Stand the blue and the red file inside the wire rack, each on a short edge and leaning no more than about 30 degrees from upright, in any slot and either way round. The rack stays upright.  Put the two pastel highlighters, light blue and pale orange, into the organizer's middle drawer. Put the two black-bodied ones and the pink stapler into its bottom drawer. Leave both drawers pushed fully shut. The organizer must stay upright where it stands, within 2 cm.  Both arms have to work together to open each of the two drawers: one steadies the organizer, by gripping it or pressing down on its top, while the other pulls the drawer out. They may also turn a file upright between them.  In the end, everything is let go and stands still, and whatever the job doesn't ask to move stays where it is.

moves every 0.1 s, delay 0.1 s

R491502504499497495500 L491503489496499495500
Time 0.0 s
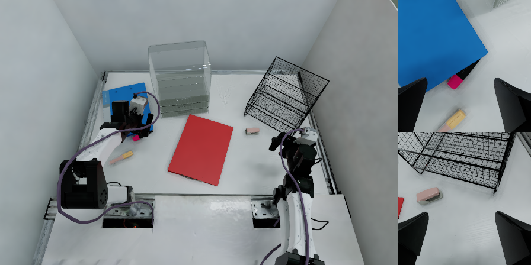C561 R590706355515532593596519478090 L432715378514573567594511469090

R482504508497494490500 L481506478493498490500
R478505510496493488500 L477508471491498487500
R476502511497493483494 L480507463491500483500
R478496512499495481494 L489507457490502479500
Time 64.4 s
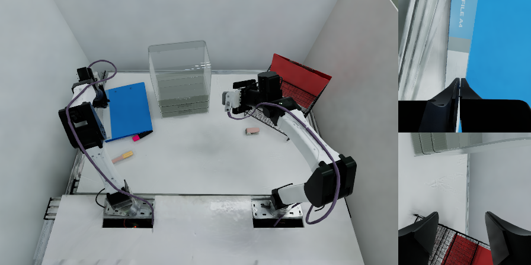C561 R533675391439553559494422563062 L382724412481586547593500537000

R467524505507492497500
R467522505508492497500
R461525502509491497500
R468523502507492497500
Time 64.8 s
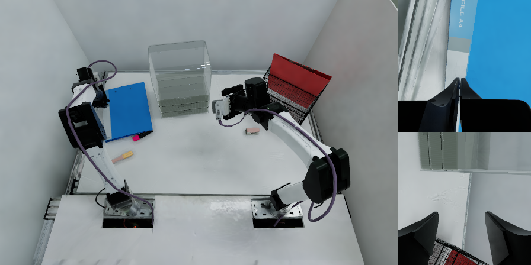C561 R523682390435552555487420559062 L382724412481586547593500537000

R468523502508493497495
R467522503509493498495
R460525501510491497500
R467523501508492498500
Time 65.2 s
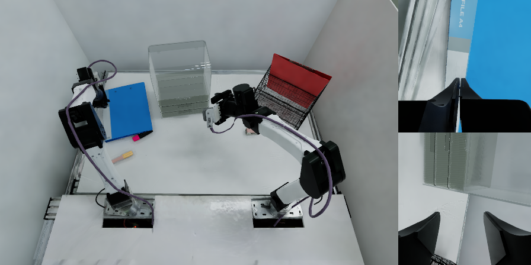C561 R513688389432551552480418554058 L382724412481586547593500537000

R468523501508493498500
R468520502510493499500
R460523500511492499500
R467522499509493499500
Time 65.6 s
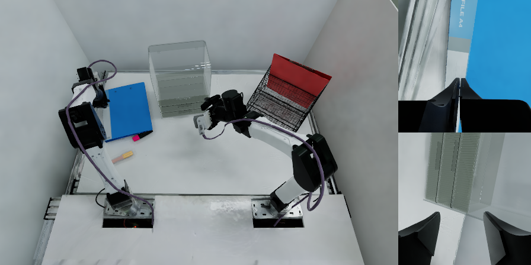C561 R503694388428550549474416548058 L382724412481586547593500537000

R468523499509494499500
R467520500510494500500
R460522500512493501500
R467521499510494500500
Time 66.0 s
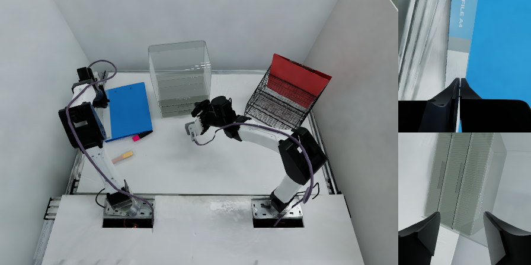C561 R493700386426548546470414542058 L382724412481586547593500537000

R467519500510494501500 L500502500
R466516502511494503500 L499504500
R460518502512493504500 L499506501
R466515501511495503500 L499506501
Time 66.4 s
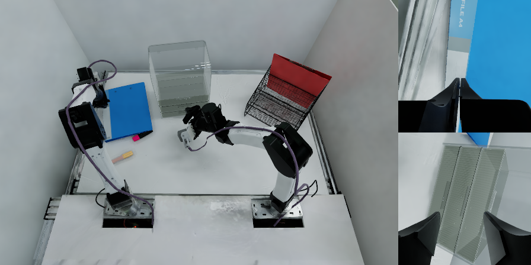C561 R483709385423547543467413536058 L382724412482587546593500537000

R464510503512495505500 L498509502
R460502506514495507500 L496514503
R454503508515494509500 L495518504
R463504506512495507500 L495517504
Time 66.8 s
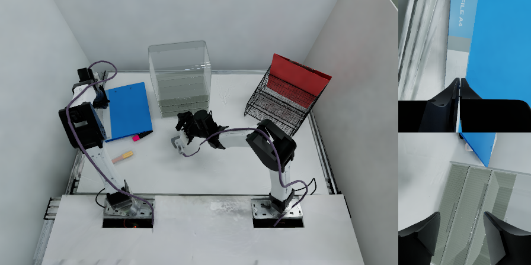C561 R474716384420543541466410528058 L382725412481586547593500537000

R465508505512495507500 L495521504
R464507506512495508500 L495526503
R460507508513494510500 L495529503
R461514506511495509500 L495529502
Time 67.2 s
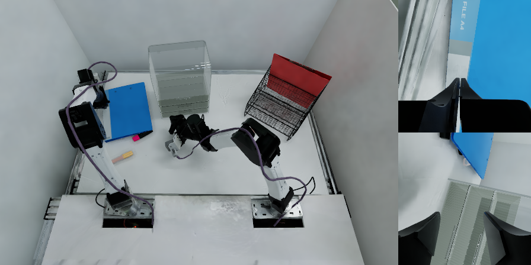C561 R464722386417538540468408521058 L381727412481586547593500537000

R463516505510495508500 L496527503
R466511507509496507500 L496524503
R468506508508497506500 L497522503
R472501508507498505500 L498521502
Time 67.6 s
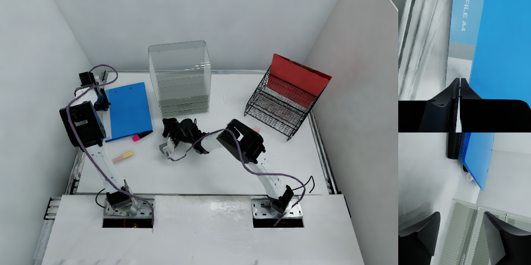C561 R456731388414534539471406517058 L381731413481586547593500538000

R475498507506498504500 L498520502
R478498506505499503500 L498519502
R485501503504499502500 L498517501
R488504502 L498517500
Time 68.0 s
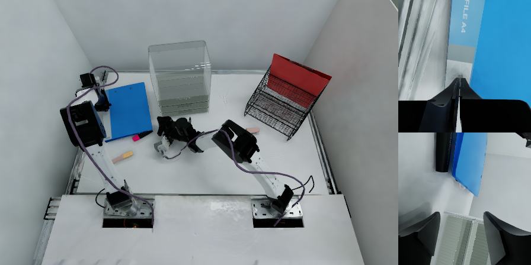C561 R449729390413529539474404513058 L380733413481586548593500538000

R490508501 L498516500
R489508502 L498516500
R488508502 L498516500
R488507501 L498516500
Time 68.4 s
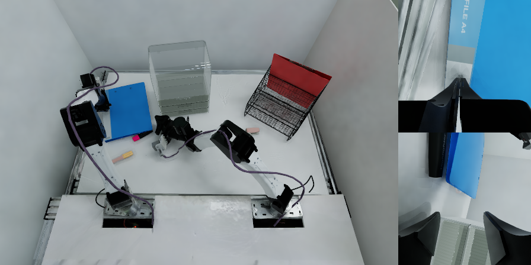C561 R447729392412528539475404513058 L380733413481586548593500538000

R488508501 L499516500
R491508500 L499516500
R494509499 L499514499
R497509498 L499513499
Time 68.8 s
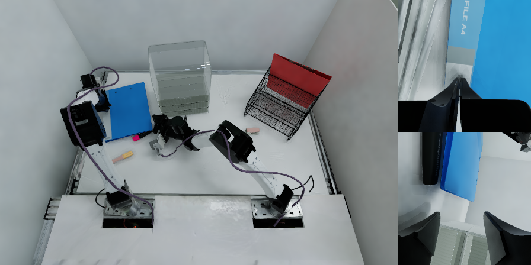C561 R445729392412528539475404512058 L380734414480585548593500537000

R497508498 L500512497
R497508498 L501512496497500499500
R497507498 L502511496497500498500
R498503499 L502511496497500498500
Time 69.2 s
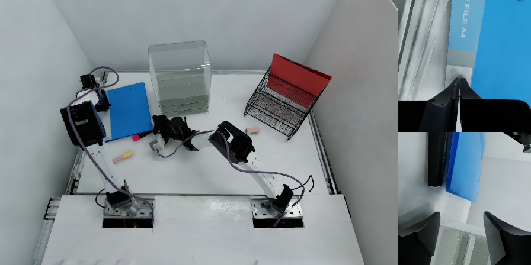C561 R444731392412530538473405513058 L379734414480585549593500537000

R499497501 L502511496497500498500
R499493502 L503511496497500498500
R499493502 L503511496497500498500
R499494502 L503511496497500498500
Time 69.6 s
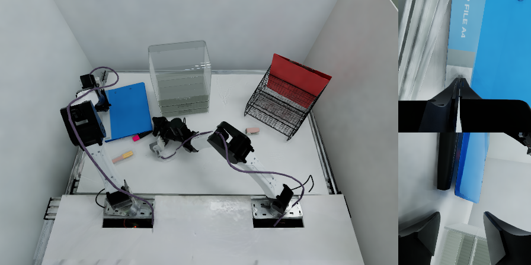C561 R444732391413530538472405512058 L379734414480585549593500537000

R499495501 L503511496497501498500
R500496501 L503511496497500498500
R500497501 L503511496497500498500
R500498501 L503511496497500498500
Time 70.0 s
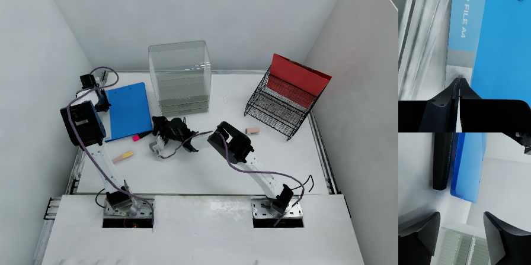C561 R444731392412529539474404511058 L379734414480585549593501537000

L503511496497500498500
L503511496497500498500
R494499502 L503511496497500498500
R487499503 L503511496497500498500
R481500505 L503511496497500498500
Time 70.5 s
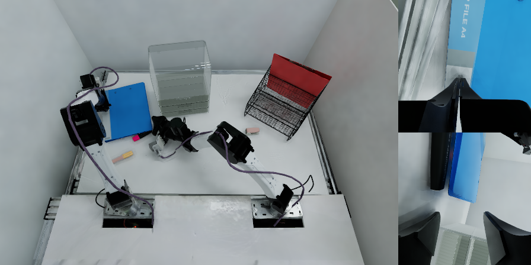C561 R442728393412526539476403510058 L379734414480585549593501537000

R480508504 L503511496497500498500
R480518502496500496500 L503511496497500498500
R481523502495500494500 L503511496497500498500
R482523503495500494500 L503511496497500498500
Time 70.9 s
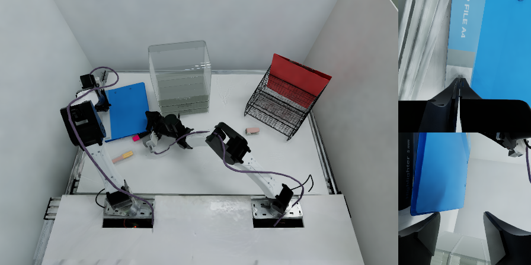C561 R435725396411522540479402507058 L379734414480585549593501537000

R483521504495501494500 L503511496497500498500
R484520504495501494500 L503511496497500498500
R485521502494500494500 L503511496497500498500
R491523499494500494500 L504511496497500498500
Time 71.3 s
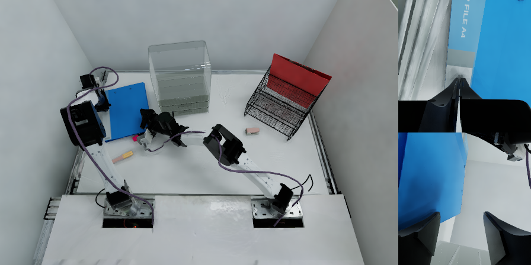C561 R428724399411521540480402506058 L379734414480585549593501537000

R493524499494500494500 L503511496497500498500
R494522499494500494500 L505511495496501498500
R494518499495500495500 L505511494496501498500
R496516497496500496500 L507512493495501497500
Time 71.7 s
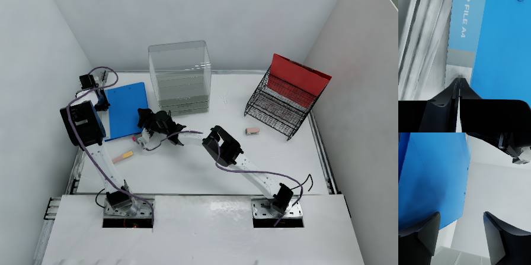C561 R426726400411524539477403508058 L378734415479584551593501538000

R497514496498500497500 L509511492495501497500
R498512495500500498470 L508511492495500497500
R499511495502500499470 L508510491495500497500
R500508494505500500460 L508510491494500497500
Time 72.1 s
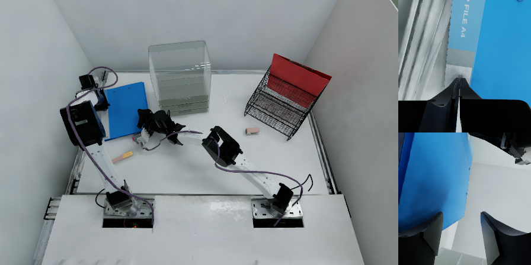C561 R426727400412526539476403508030 L377734415478583551593501538000

R501504494508499502476 L509510490494501497500
R502503493510499502477 L509510490494501497500
R504509493509499501492 L509510490494501497500
R504510494507499500500 L509510490494500497500
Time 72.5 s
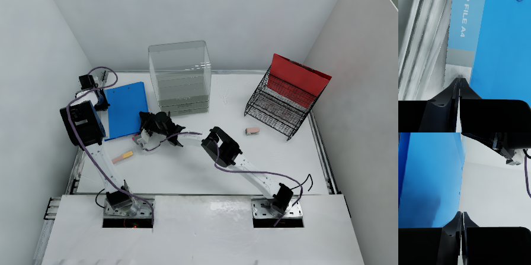C561 R426724399411519541479402500000 L377734415478583551593501538000

R504510494506499500500 L508509490494500497500
R503512495504500499500 L509509490494500497500
R503516494 L508510490494500497500
R503518495500500497500 L509509490494501497500
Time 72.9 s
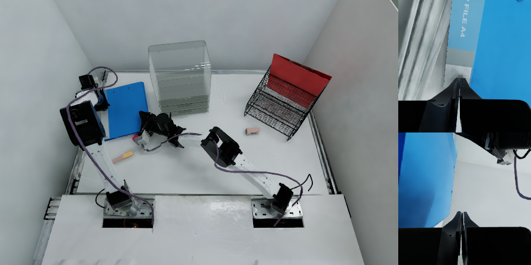C561 R426722399410513541482402493000 L377734415478583551593501538000

R503520495499500496500 L509510490494501497500
R503521494498500496500 L508509490494500497500
R503520495498500496500 L508509490494500497500
R502515496498500497500 L508509490495500497500
